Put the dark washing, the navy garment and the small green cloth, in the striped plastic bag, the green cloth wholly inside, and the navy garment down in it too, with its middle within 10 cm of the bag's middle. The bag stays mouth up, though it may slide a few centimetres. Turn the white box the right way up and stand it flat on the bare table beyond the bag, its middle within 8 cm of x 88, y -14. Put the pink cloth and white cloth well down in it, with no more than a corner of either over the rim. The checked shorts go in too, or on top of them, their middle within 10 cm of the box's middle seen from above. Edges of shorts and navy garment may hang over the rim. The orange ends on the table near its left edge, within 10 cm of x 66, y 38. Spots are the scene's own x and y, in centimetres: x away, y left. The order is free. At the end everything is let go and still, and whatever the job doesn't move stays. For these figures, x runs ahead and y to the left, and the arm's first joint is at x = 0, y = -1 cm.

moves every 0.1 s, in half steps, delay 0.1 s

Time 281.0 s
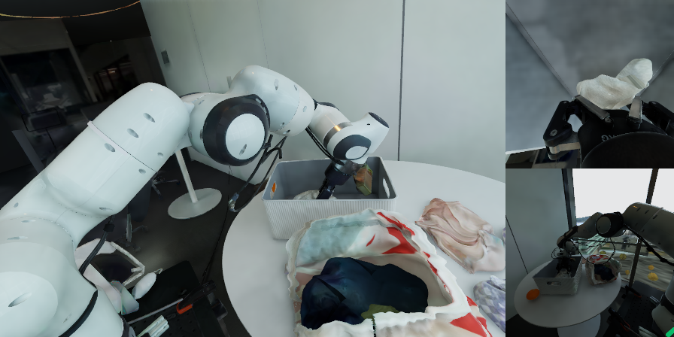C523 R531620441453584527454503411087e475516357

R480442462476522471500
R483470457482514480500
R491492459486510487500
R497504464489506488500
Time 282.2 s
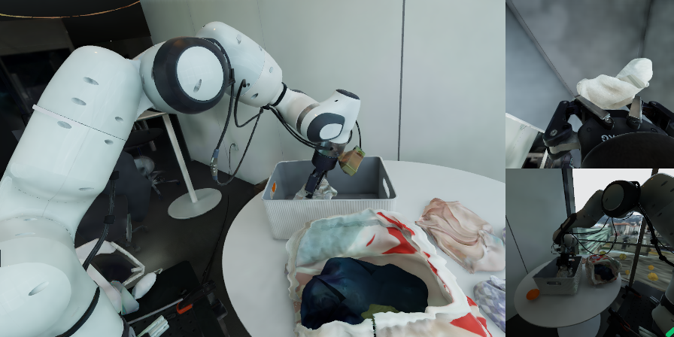C523 R528610437469593520445500417087e465496356

R502506499
R503504503
R503502505
R503502505
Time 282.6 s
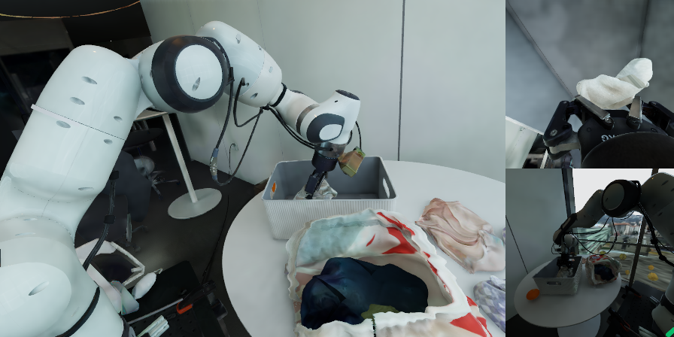C523 R528611436469593520444499417087e465496356

R503502505
R503502505
R503502505
R503502505
R503502505
R503502505
R501502504
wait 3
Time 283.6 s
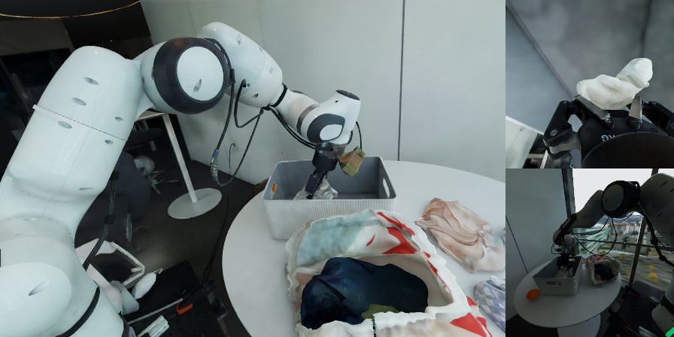C523 R528611436469593520444500417087e465497356

hold
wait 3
R509516496491510490500
R518532491482518480500
R526546487474526472500
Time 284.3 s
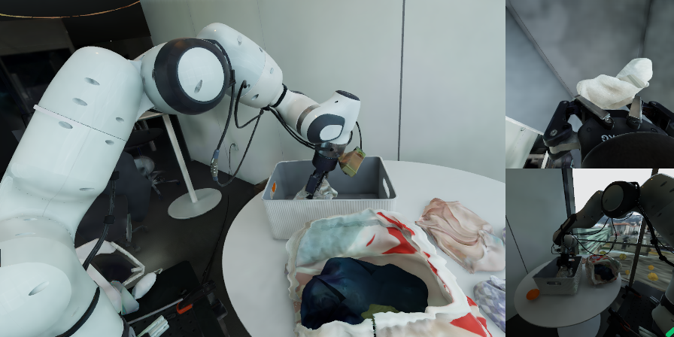C523 R529612437471594520443500418087e465497357

R523552484471526468500
R517544485476522471500
R515536486479520474500
R516528483482518478500
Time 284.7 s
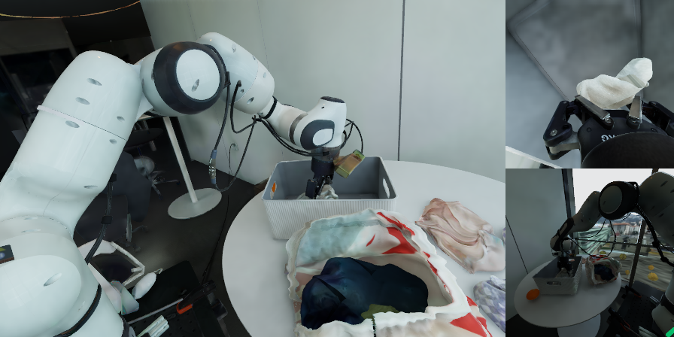C523 R532619436485598511434498425087e462498361

R518522481485516481500
R518518481487514483500
R516516483487512483500
R514516484487512483500
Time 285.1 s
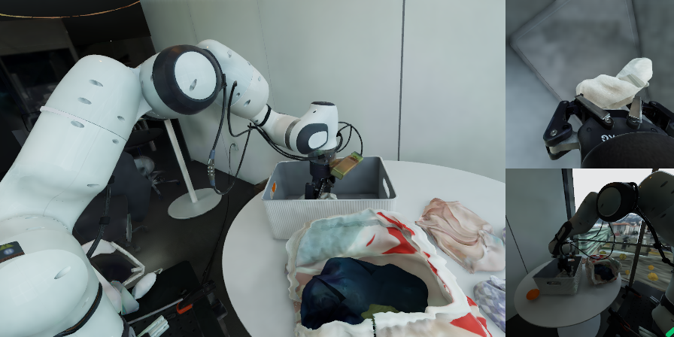C523 R534622435492600505429498430087e459500365

R511514487490510484500
R509512487490508486500
R507506488493506489478
R507502488496504493478
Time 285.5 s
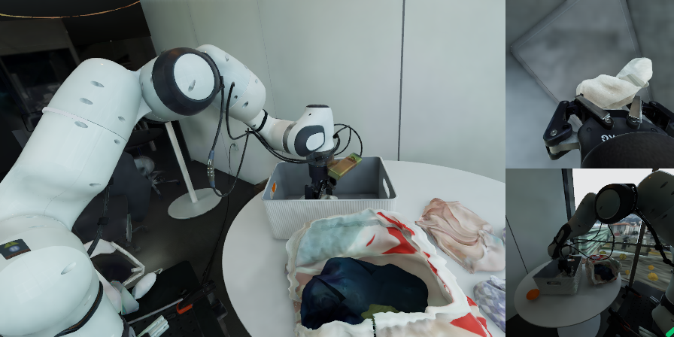C523 R535624435497600501426498432087e458501367

R508500490496504493480
R508498490498504494490
R506498490498504494500
R502498491
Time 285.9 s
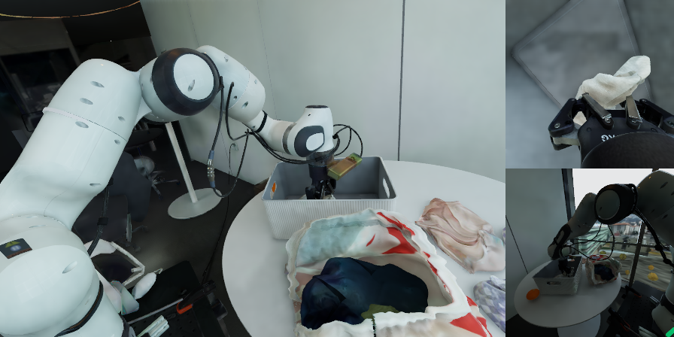C523 R536625434498600500426499433066e457501367

R498498494
R497498495
R497496497
R497494497
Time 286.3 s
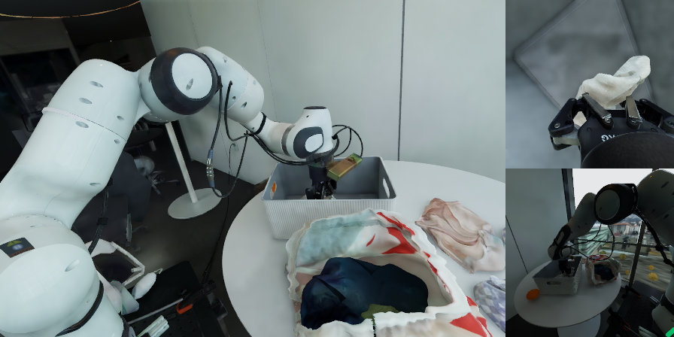C523 R536625434500600500425500434066e457501368

R497494497
R498494499
R498494499
hold
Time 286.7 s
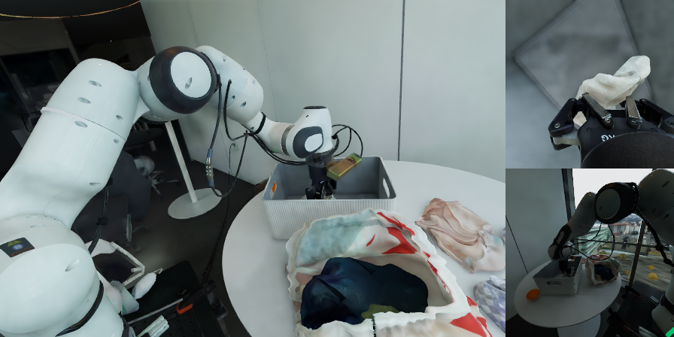C523 R536625433500600500425500434066e457500368

hold
hold
hold
hold
R501502502500498500522
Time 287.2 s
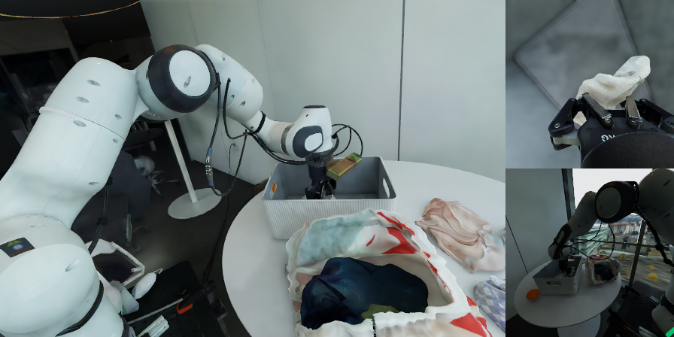C523 R536624433500600500425500434066e456500367

R501502502500498500522
R501502502500498500520
R501502502500500500511
hold
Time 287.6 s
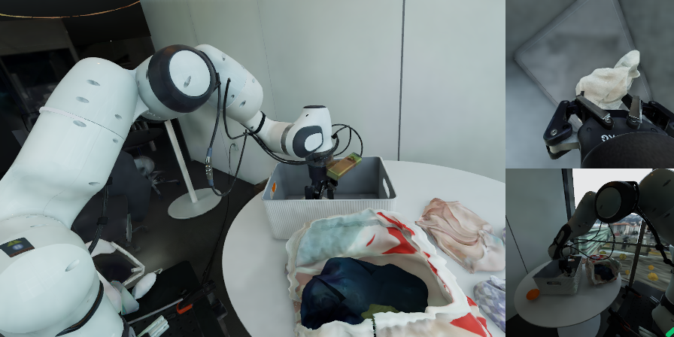C523 R536624433500600499425500434087e456500367

hold
hold
hold
hold
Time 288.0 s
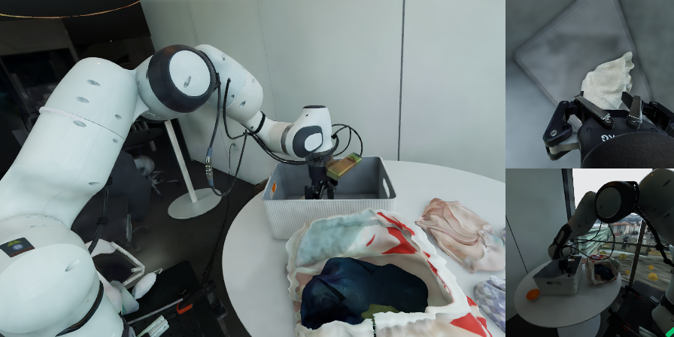C523 R536624433500600499425500434088e456500367

hold
hold
hold
hold
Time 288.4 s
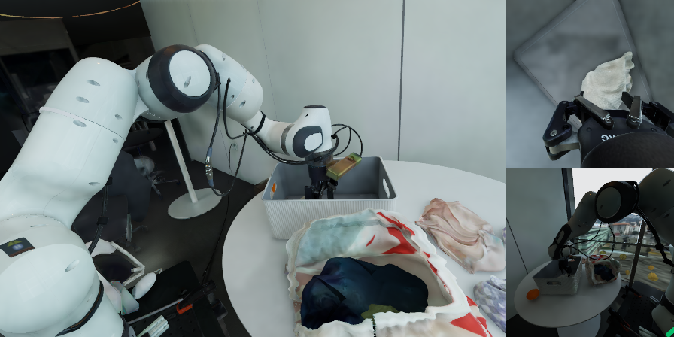C523 R536624433500600500425500434088e456499367

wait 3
R501456502500504500500
R501412502500508500500
R500370500500512500500
R495340495499514502500
R491330490497516503500
R486332487497516503500
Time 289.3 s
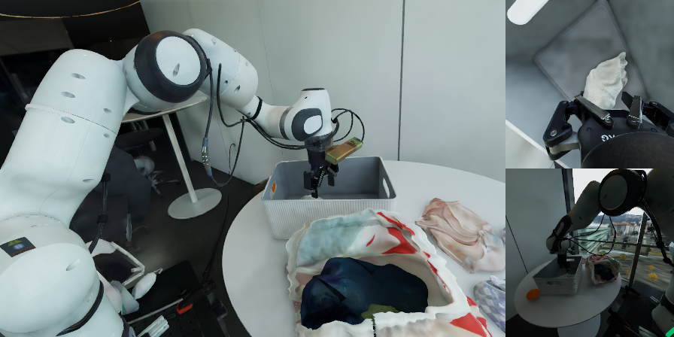C523 R537609435501600501422502438088e454493364

R494342479497518503500
R505350472497518503500
R525386454498522501500
R541416442499524498500
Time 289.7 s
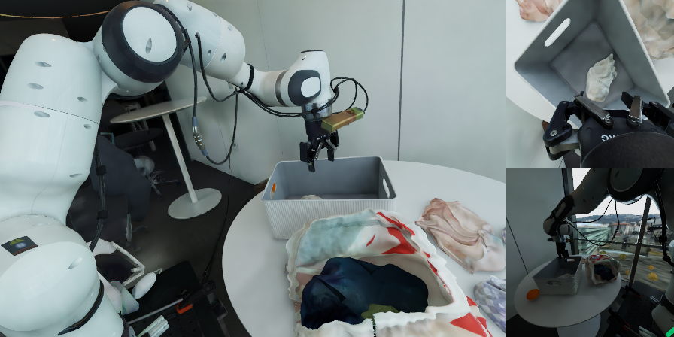C523 R538585433501600502417502445088e450485359

R547444436499524496500
R553474433501522498500
R556492430501522498500
R558504429503522497500
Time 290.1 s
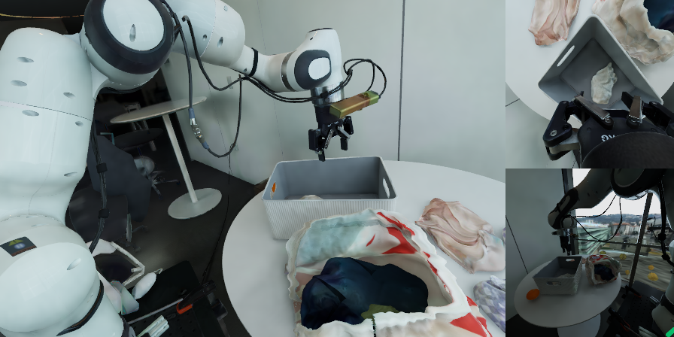C523 R547576425505600502411505454088e450482355

R563510432505522495500
R564516436507520494500
R564520438507520494500
R565522440509520496500
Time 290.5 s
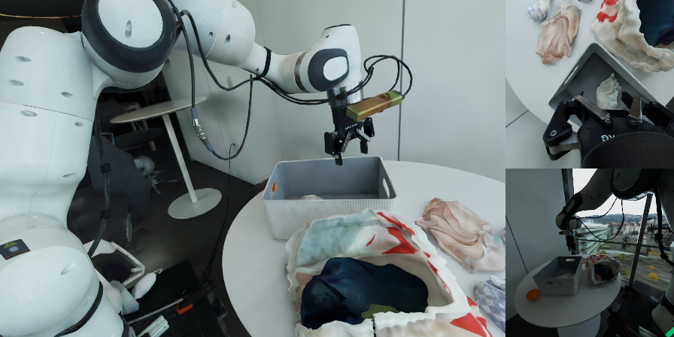C523 R557577414508600501407508463088e453482353

R568524443509522496500
R568524443511522495500
R570524445511522495500e533516483
R572522444511520493500
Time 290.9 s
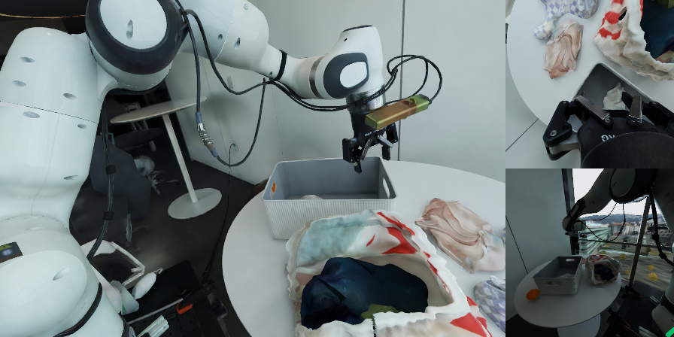C523 R567580403512599502405512472088e456483351

R573522446511520495500
R571522448511520495500
R574522452511520495500
R577520453511520493500
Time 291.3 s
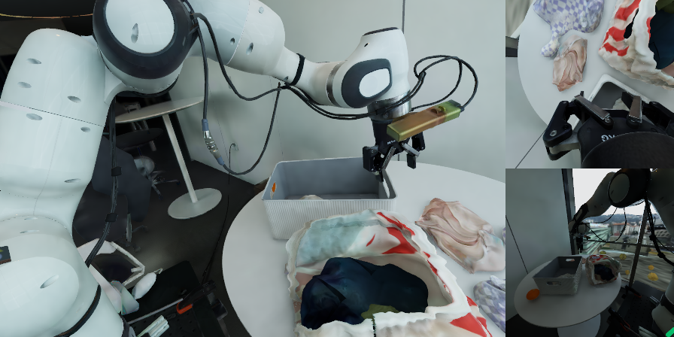C523 R577583392515599504403516482088e461486348

R581520454511522493500
R583520452511522493500
R581520452511520493500
R562516469509514494500
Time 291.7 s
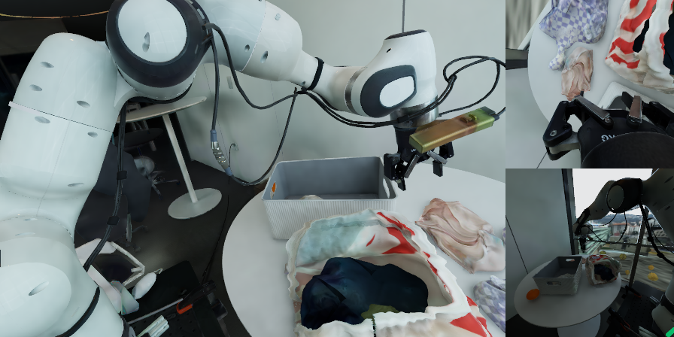C523 R587586383519598505402519492088e465489346

R557514473509514494500
R553510480507512496500
R551508481507512496500
R549508481507510496500
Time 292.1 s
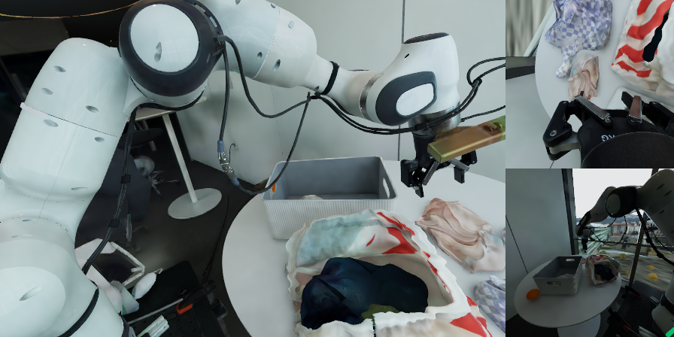C523 R594588377522597505402522498088e469492345

R543508483507510496500
R536508489505508497500
R533506491505508497500
R530504494505506497500
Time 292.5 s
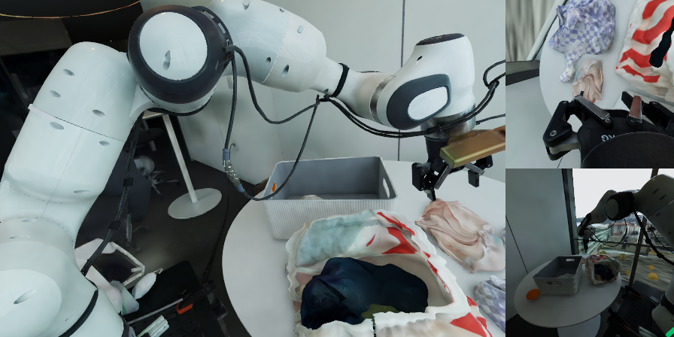C523 R598590374523597505403523502088e472495344

R526502497505506497500
R526502495505506497500
R526504495506506498500
R524504496506506498500
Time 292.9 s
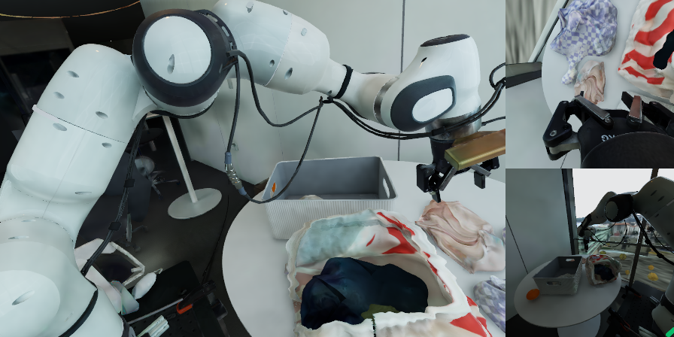C523 R600590372524597505403524503088e473496344

R522502498506504498500
R517502502506504498500
R514500505506502498500
R512500507
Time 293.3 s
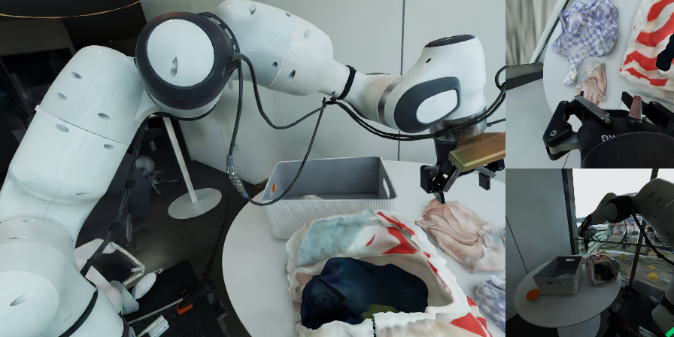C523 R601590371524597505403524505088e473497344

R512500505
R511500503
R508502500
R506502500
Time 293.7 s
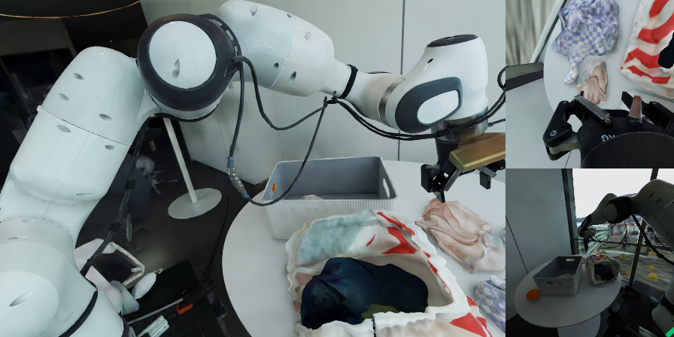C523 R602590372525597507403524507088e474497344

hold
hold
hold
hold
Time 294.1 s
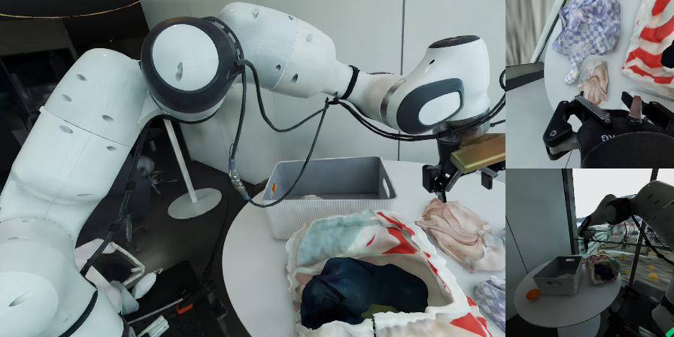C523 R603591372525597507403524507088e474498344

hold
hold
hold
R502524514510498506500
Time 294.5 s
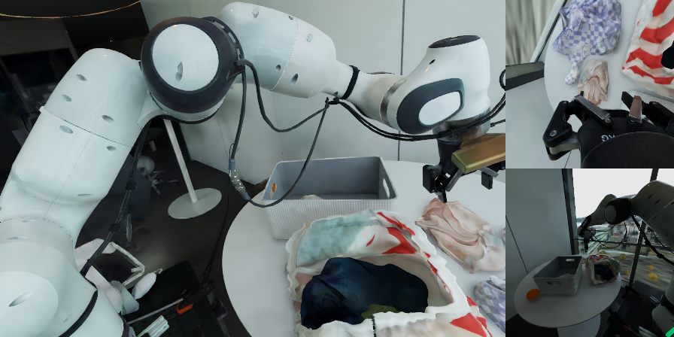C523 R603591372525597507403525506088e475499344

R504550532519496510500
R507572544526494514500
R511586549529494517500
R512590553530492519500
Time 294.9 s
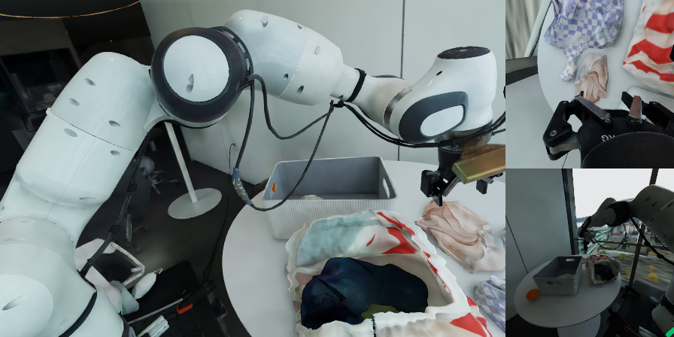C523 R603597376522596516402521506088e477503342

R513588557532492521500
R514586552530492519500
R513586548527492518500
R513588544524492514500
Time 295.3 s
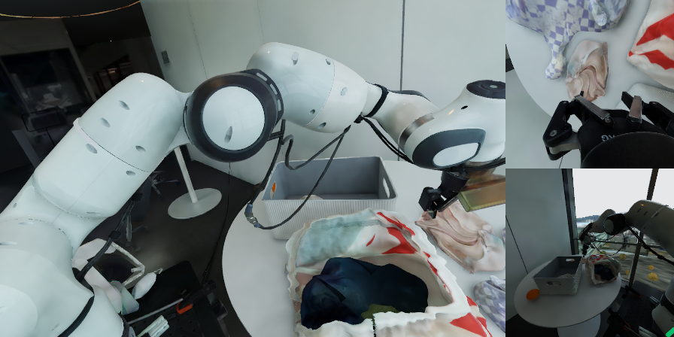C523 R604611382512594531401511506088e484515339

R511586536519494510500
R509580529512496507500
R506568521507496504500
R503552518505496503500
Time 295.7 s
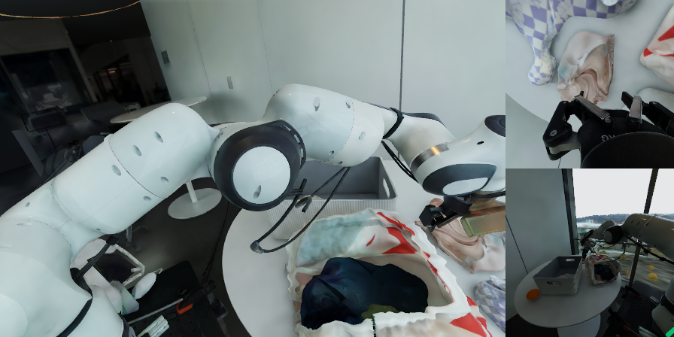C523 R606624386508592538400507505088e489530336

R500540516
R500522515
R499516513
R497514511
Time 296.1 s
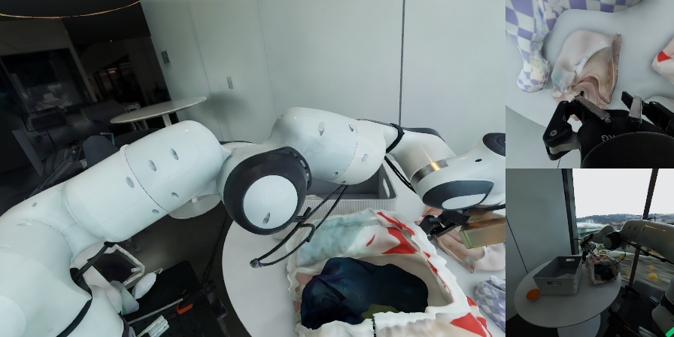C523 R606631387508592539400507504088e489538336

R494514510
R492516508
R492516508
R492518508
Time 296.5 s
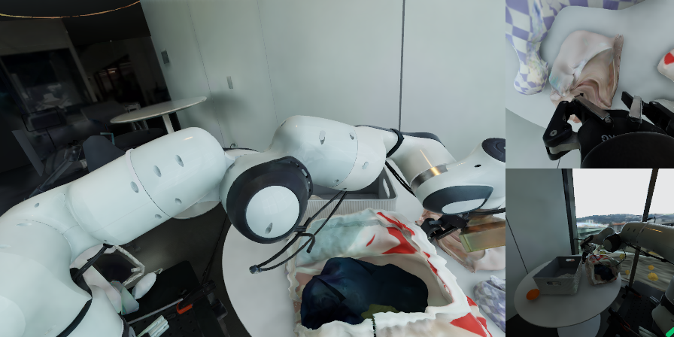C523 R607634387508592539400507504088e490542336

R494516508
R491512506502500506460
R489512505502500506460
R487510505500500506460
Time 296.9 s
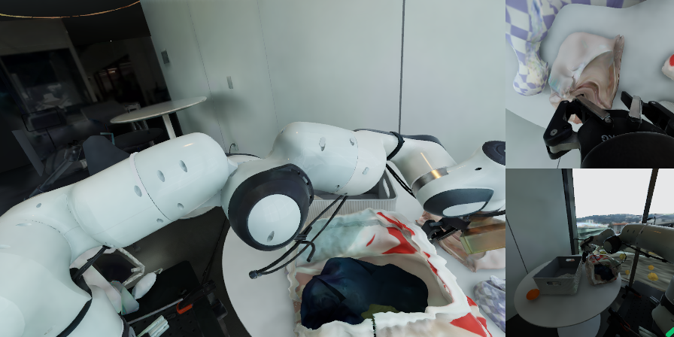C523 R608635387509591540400508504081e490544335

R487512505500500506460
R485518504500500506460
R485518504500500506460
R485518504500500506460
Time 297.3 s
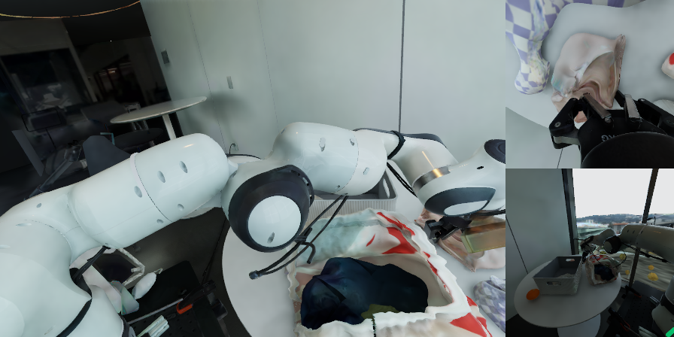C523 R608634387509591541400508504063e490544335

R485518504500500506460
R485518504498500507490
R485518504498500507490
R485518504498500507490
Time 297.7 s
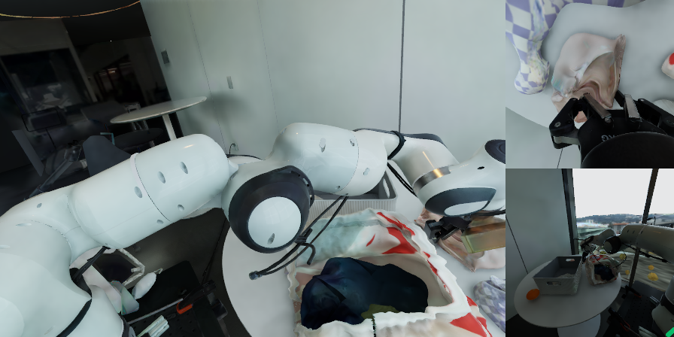C523 R608634387508591541400508503063e490545335

R485518504
R485518504
R486518504
R486518504
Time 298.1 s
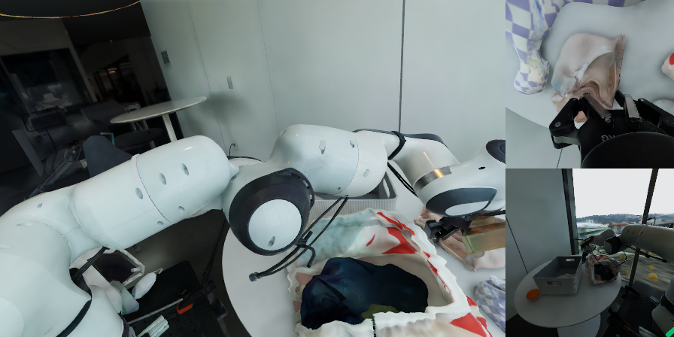C523 R608634387508591541400507503062e490545335

R486518504e499504502
R486518504497502505490e499500502
R486518502497502505490e499498502
R486518502497502505490
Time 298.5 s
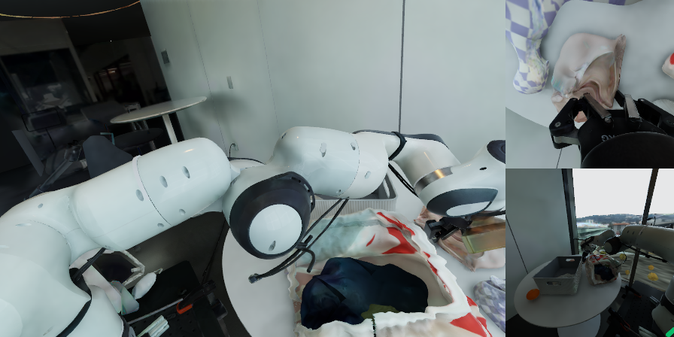C523 R608634388508591542400507503062e490546334

R486518502497502505490
R486518502497502505490
R486498502497502505490
R486478502497502505490
R486458502497502505490
R486438502497502505490
R486418502497502503490
R485404500495504503490
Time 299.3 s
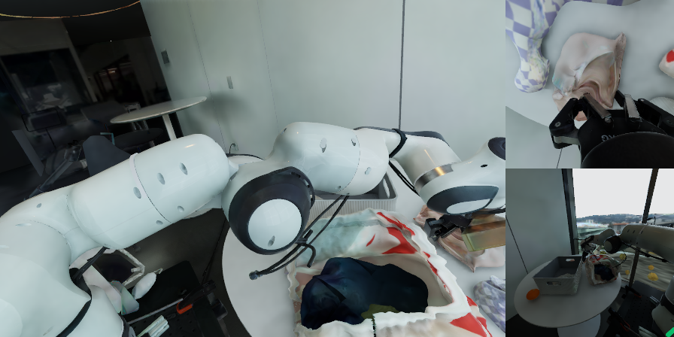C523 R608631388507591542400507503062e490543335

R481378499495506505490
R478356495496510507490
R472340489496512507490
R467330484494514510490
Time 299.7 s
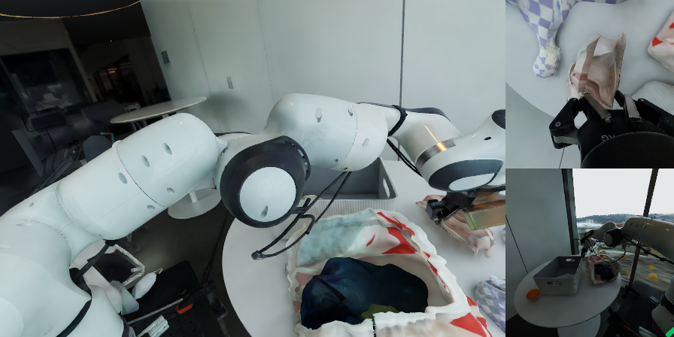C523 R609617389509590542400507506062e489532335

R464330480494514510490
R461330479495514512490
R460334480494514510490
R461338479492514510490
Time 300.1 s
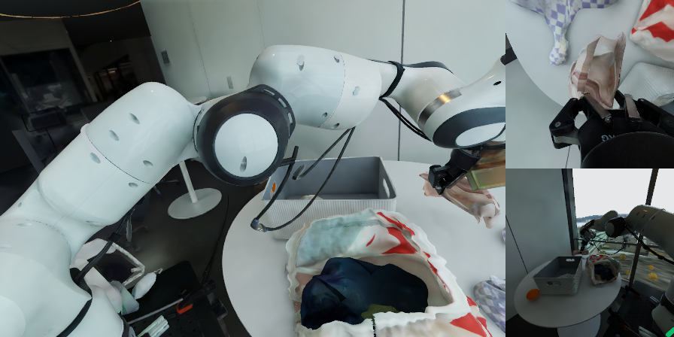C523 R608593389510590543401505512062e486517335

R460342481492514510490
R459342486492514508490
R447350501492520508490
R435358519490524511490
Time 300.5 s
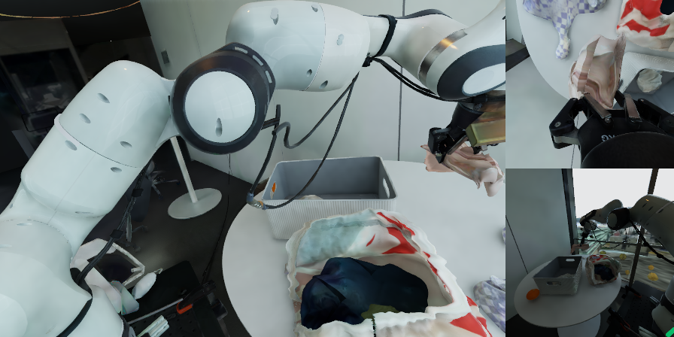C523 R606571388510590542402503518062e482506334

R420390535487532514490
R410420542483536515490
R404454545481538515490
R404474545483538515490
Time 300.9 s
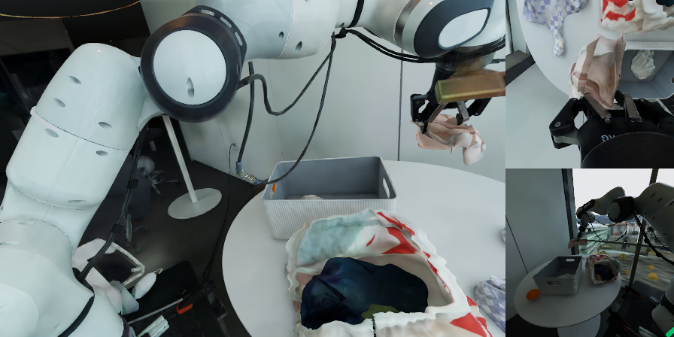C523 R598556396511592537405499531062e476497338

R408482543485538512490
R413486539484538510490
R414486537486538508490
R417486538485538506490
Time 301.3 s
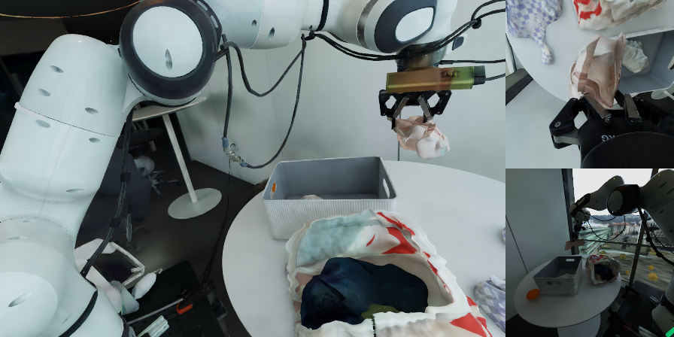C523 R586555407509595529412494546062e469491344

R417486540485538506490
R415484541485536506490
R417484540487536505490
R419484540487536505490
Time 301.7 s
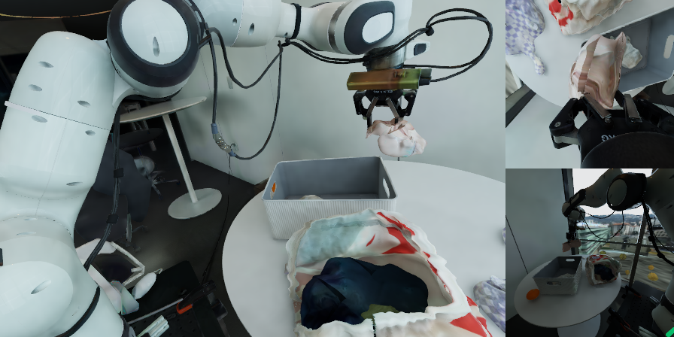C523 R575556417509597521421494560062e462488349

R419484538487536507490
R419484538486536508490
R418484536486536510490
R418484536484536508490
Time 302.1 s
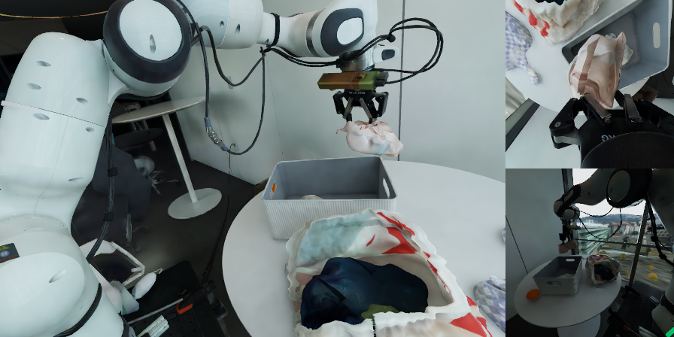C523 R565557427507599515431494573062e457486353

R423482537484536508490
R425488538484538508490
R432496540482542509490
R443504535483540506490
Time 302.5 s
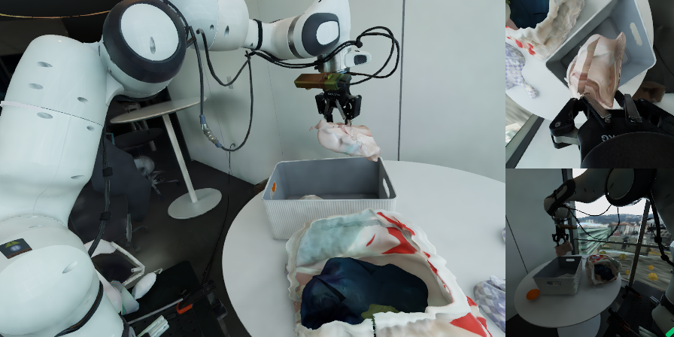C523 R552557436503600509445495583062e454487358

R457526532485534504490
R464544528486530504490
R469554523486528502490
R480566511490522501490
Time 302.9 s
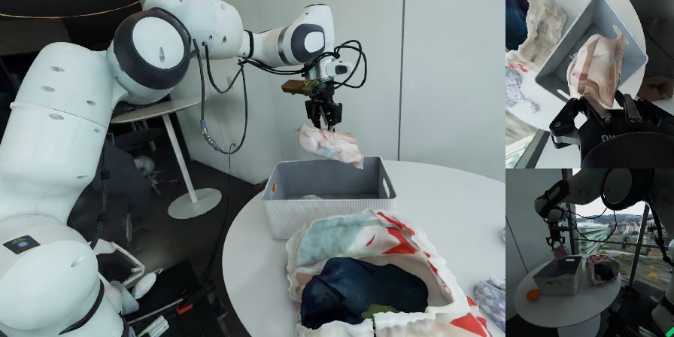C523 R543563444500600503458497591062e452490363

R488570503491518498490e499512513
R498574499495516495490
R502578493497514497490
R501580489499512496490
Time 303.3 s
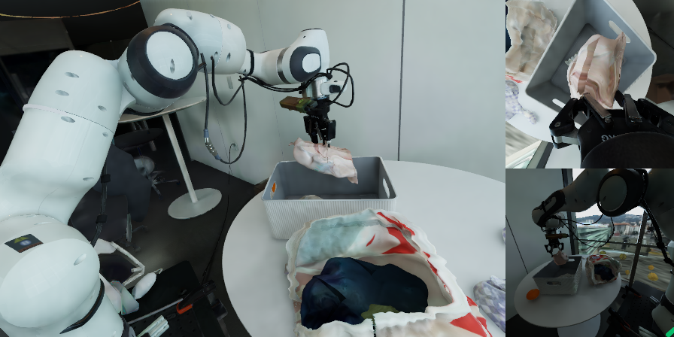C523 R541576447498600500465500594062e453494366

R503580489499512496490
R501582489499512496490
R499582490501512498490
R498580492501512498490
